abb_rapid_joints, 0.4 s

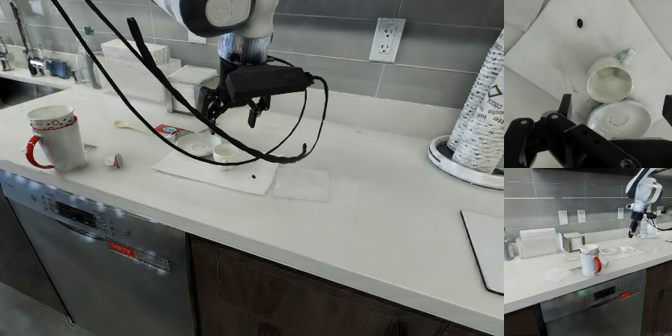R joints -29 26 11 -95 14 127 -79, 674 -186 114, 16 21 -96, -78 63 0, 88. Camera 160 -455 381, 78 33 -53, 41 -91 3
MoveAbsJ [-29.2,26.1,11.1,-94.8,13.6,126.6,-78.6], vmax, fine, tool0;
g_MoveTo 87.6;

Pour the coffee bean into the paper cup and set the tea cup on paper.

MoveAbsJ [-28.9,26.0,10.8,-94.7,13.7,126.5,-78.8], vmax, fine, tool0;
